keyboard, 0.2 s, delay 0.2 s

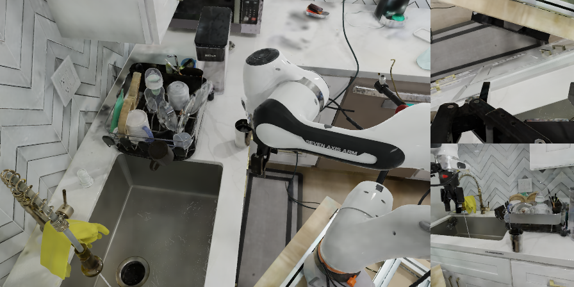R 147 711 525, 15 99 -6, -46 2 -89, 88. Camera 931, 0 76 65, 100 0 0

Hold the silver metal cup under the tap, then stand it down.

> f8 w23 i2 q3 j7
